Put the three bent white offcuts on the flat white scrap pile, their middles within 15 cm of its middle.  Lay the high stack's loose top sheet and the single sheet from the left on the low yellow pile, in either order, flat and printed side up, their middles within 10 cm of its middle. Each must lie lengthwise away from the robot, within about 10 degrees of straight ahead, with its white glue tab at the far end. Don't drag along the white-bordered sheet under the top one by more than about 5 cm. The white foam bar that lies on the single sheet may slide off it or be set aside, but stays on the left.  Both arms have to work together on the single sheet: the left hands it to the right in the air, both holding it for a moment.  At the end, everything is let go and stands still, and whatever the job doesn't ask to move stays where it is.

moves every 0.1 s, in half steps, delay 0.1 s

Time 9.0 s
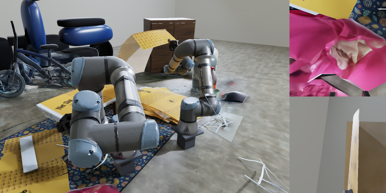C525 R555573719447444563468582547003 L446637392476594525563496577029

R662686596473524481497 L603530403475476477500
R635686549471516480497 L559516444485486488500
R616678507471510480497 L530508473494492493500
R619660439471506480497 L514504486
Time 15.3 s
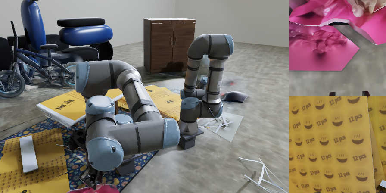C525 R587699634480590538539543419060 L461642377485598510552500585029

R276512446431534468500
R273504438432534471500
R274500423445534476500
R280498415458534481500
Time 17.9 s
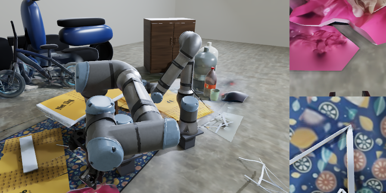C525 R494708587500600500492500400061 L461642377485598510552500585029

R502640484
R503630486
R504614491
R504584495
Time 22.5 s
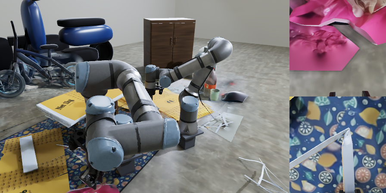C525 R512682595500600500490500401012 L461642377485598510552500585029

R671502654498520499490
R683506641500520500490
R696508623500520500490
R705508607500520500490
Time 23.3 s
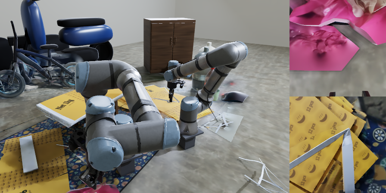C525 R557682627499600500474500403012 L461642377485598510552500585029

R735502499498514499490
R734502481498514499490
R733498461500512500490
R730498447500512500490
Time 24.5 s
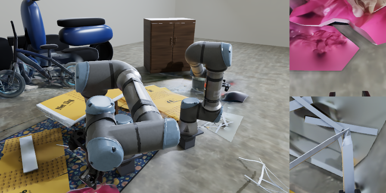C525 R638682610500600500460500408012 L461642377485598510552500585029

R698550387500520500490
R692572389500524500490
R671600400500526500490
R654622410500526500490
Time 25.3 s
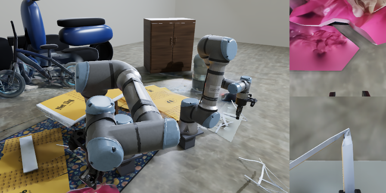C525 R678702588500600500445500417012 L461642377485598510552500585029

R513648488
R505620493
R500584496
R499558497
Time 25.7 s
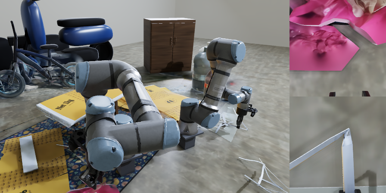C525 R681720586500600500443500418012 L461642377485598510552500585029

R497536497
R499522497
R499512497
R499506497
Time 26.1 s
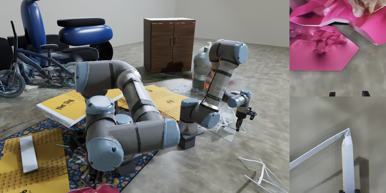C525 R681726586500600500443500418012 L461642377485598510552500585029

R499504497
hold
hold
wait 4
R500498500500500500533
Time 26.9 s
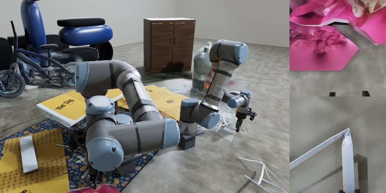C525 R681726586500600500443500418012 L461642377485598510552500585029

R500498500500500500533
R500492500500500500533
R500488500500500500533
R499458502500500500525
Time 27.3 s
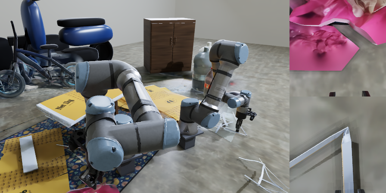C525 R681726586499600500443500418026 L461642377485598510552499585029

R501432503500500500511
R501392503
R501360503
R453376531501502498506
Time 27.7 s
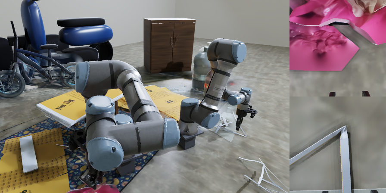C525 R681719586499600500443499418044 L461642377485598510552499585029

R404400559501502498506
R359430584501504498512
R327454599500504500512
R310468605500504500511
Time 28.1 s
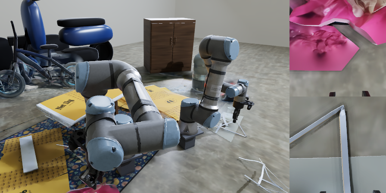C525 R671706592500600500443500418049 L461642377485598510552499585029

R303474607500504500510
R296478607500504500507
R293480603500504500505
R290482600500506500500
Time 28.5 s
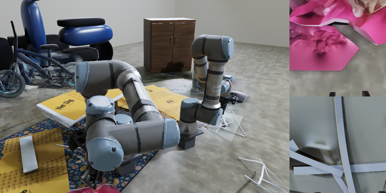C525 R645702607500600500441500419060 L461642377485598510552499585029

R288482595
R287484588
R283486582500506500500
R278490571
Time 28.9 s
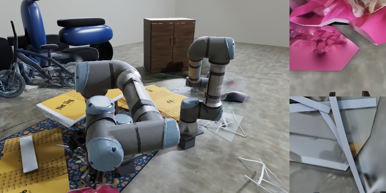C525 R623701617500600500439500420061 L461642377485598510552499585029

R275492563
R274494550500506500500
R271496540
R269496525500506500500
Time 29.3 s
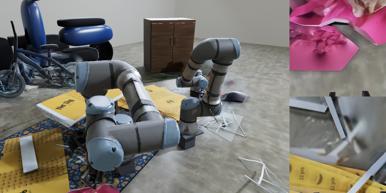C525 R593699626500600500437500422061 L461642377485598510552500585029

R269496512
R267496496500506500500
R268498483
R268498473500506500500
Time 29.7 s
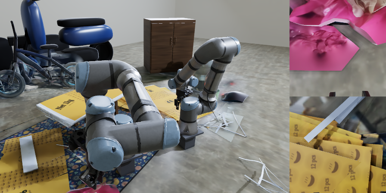C525 R569699628500600500436500423061 L461642377485598510552500585029

R268500462
R270502452500506500500
R271504444
R272508435
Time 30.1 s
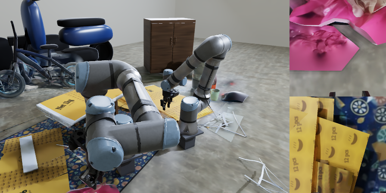C525 R538699623500600499434500425061 L461642377485598510552500585029

R273512432500506500500
R275516426
R277520422
R278524419500506500500
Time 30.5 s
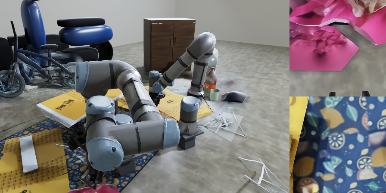C525 R514701617500600499433500426061 L461642377485598510552500585029

R280528415
R281532413
R281536411500504500500
R333528432
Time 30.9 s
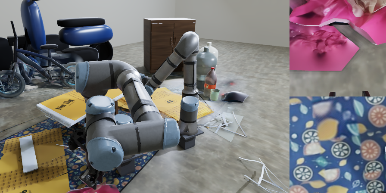C525 R485704606500600499431500428061 L461642377485598510552500585029

R385520452
R434512472
R467506485
R484502492
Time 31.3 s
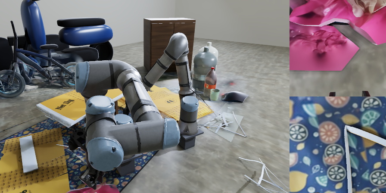C525 R472707601500600499430500428061 L461642377485598510552500585029

R493500497
hold
hold
R506498502
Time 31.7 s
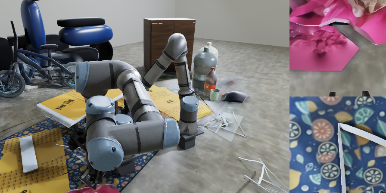C525 R470707600500600499430500428061 L461642377485598510552500585029

R506500502
R506500502
R504498501
hold
hold
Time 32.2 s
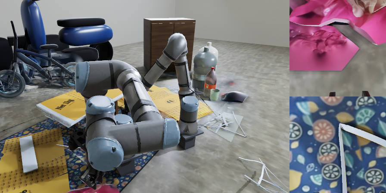C525 R470707600500600499430500428061 L461642377485598510552500585029

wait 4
R502544501
R502586501502498501500
R504626500
R508652501502496501500
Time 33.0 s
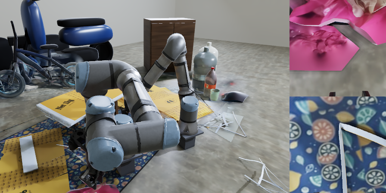C525 R470711600500600500430500428061 L461642377485598510552499585029

R507640498
R507622498
R504590500
R504564500
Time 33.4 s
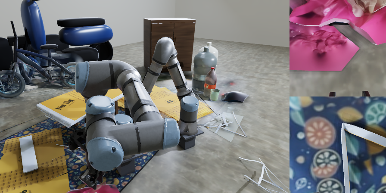C525 R471727600500600500431500427061 L461642377485598510552499585029

R503544499
R503530499
R503520499500500500460
R500512500500500500460
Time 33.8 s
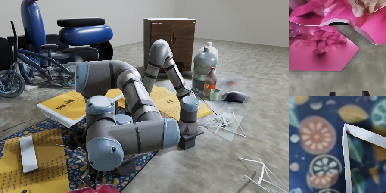C525 R471733600500600500432500427061 L461642377485598510552499585029

R500508500500500500460
R500504500
R500504500500500500460
R500502500500500500463
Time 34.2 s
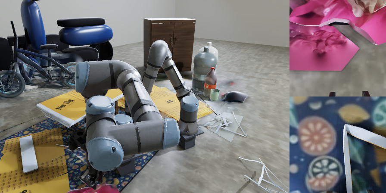C525 R471734600500600500432500427022 L461642377485598510552499585029

R500502500500500500477
R500500500500500500478
R500486500500500500486
R500474500500500500493
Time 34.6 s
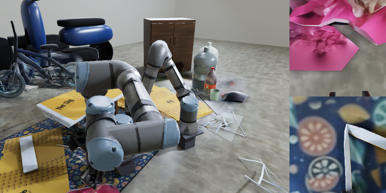C525 R471734600500600500432500427006 L461642377485598510552499585029

R500432500500500500493
R500394500500500500493
R500404500
R500424500
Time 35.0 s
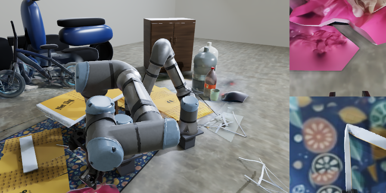C525 R471728600500600500432500427006 L461642377485598510552499585029

R500454500
R500474500
R500486500
R500492500
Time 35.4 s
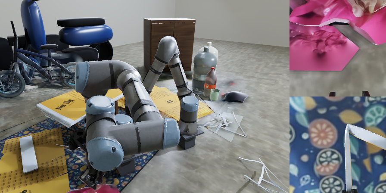C525 R471721600500600500432500427006 L461642377485598510552499585029

R500496500
hold
hold
hold
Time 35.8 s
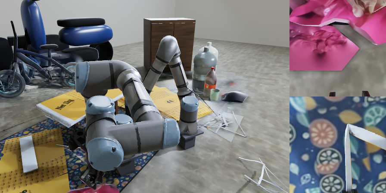C525 R471720600500600500431500427006 L461642377485598510552499585029

hold
R518500471500502500493
R537498439500504500493
R552494411500508500493
R562492391500510500493
R566490382500510500493
R568490376500512500493
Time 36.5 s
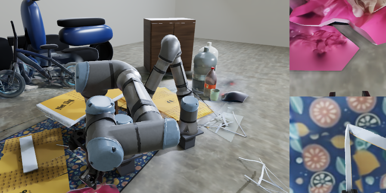C525 R478720589500600500429500429006 L461642377485598510552499585029

R568488376500514500493
R566484378500516500493
R572450404500536500493
R580418428500554500493
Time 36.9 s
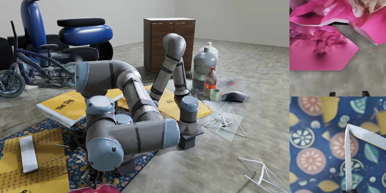C525 R485718576500600500426500433006 L461642377485598510552499585029

R586374463500572500493
R590340490500582500493
R586324521500580500493
R581318545500574500493
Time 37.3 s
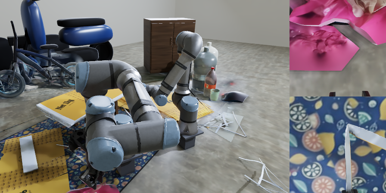C525 R494705570500600500411500455006 L461642377485598510552499585029

R582346591500566500493
R584376630500562500493
R596416661500556500493
R607448676500550500493
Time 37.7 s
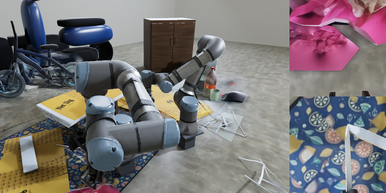C525 R503686579500600500401500483006 L461642377485598510552499585029

R622474680500544500493
R636490679500540500493
R653500668500536500493
R666506656500534500493
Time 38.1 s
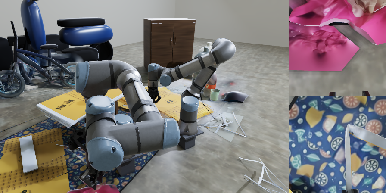C525 R517681601500600500400500502006 L461642377485598510552499585029

R682508639500530500493
R695510622500528500493
R707510601498526499493
R716508584498524499493
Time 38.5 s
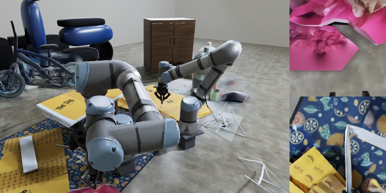C525 R538682619499600501401499515006 L461642377485598510552499585029

R667506556498518499493
R618504534500512500493
R567502516500506500493
R534502507
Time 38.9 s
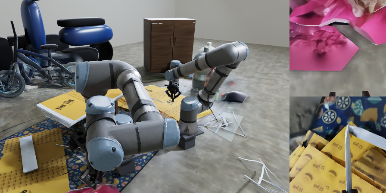C525 R558682627500600500403500523006 L461642377485598510552499585029

R516502502
R508502501
hold
hold
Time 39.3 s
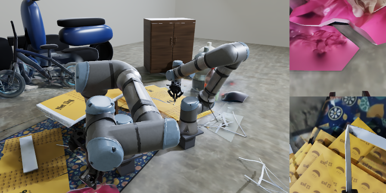C525 R562682628500600500403499524006 L461642377485598510552499585029

hold
hold
R552500504501506498493
R608500509499510497493
R661500501501514498493
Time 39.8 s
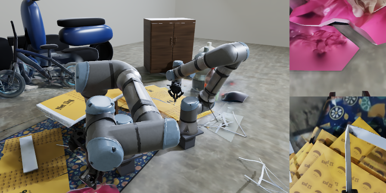C525 R563683628500600500403500525006 L461642377485598510552499585029

R697498492500516500493
R713498473500516500493
R720496454500516500493
R719498432500516500493
